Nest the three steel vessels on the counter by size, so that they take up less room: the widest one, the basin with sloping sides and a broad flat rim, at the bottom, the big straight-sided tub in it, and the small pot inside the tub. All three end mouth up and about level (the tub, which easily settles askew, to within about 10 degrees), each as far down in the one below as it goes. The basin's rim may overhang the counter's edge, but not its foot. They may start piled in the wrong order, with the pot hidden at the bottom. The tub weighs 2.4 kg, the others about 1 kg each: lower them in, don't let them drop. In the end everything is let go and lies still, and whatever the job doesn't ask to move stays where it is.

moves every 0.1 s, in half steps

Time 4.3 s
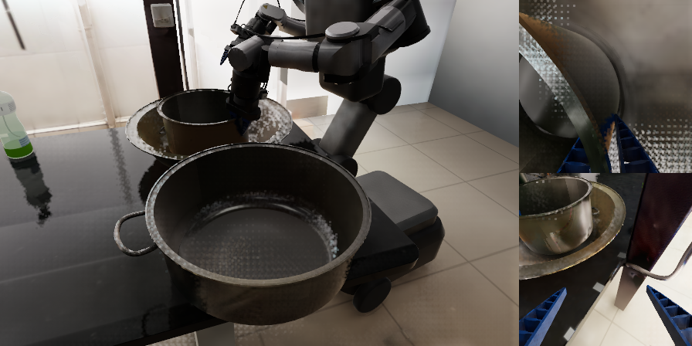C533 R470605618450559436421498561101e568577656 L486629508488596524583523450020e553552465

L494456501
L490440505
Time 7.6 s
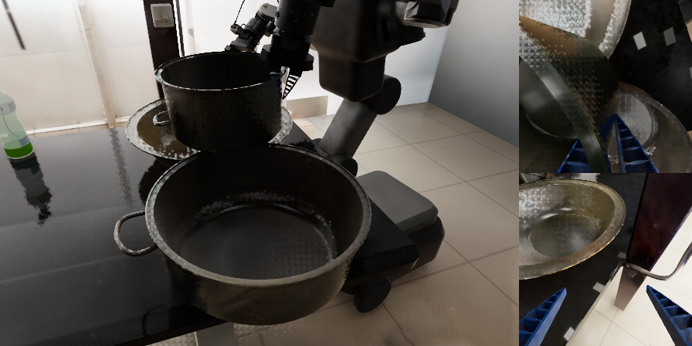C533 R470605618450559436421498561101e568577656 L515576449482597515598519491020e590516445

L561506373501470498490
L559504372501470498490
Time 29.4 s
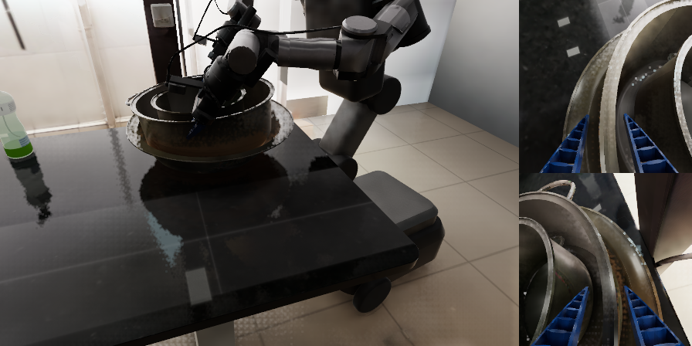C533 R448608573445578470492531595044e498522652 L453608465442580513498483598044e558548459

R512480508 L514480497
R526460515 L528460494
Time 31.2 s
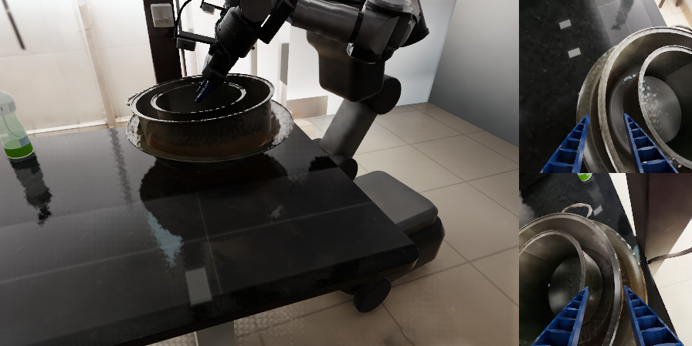C533 R456581578445578470492531595044e511509660 L462581463442580512497483598044e565536452

hold
hold
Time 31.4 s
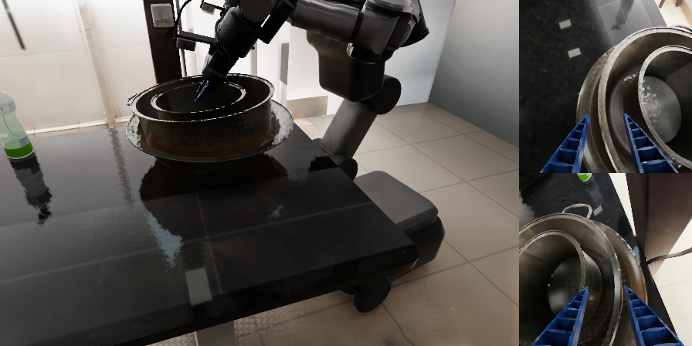C533 R456581578445578470492531595044e511509660 L462581463442580513497483598044e565536452

hold
hold
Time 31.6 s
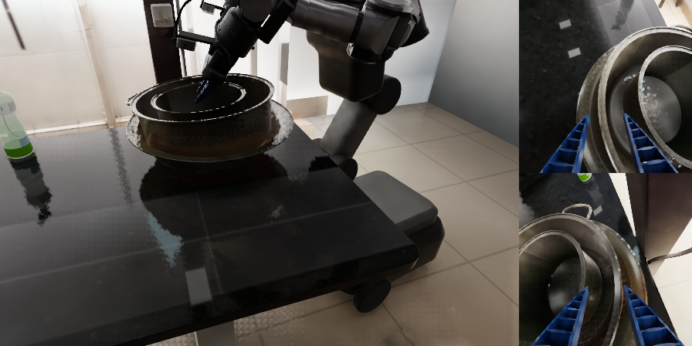C533 R456581578445578470492531595044e511509660 L462581463442580513498483598044e565536452

done
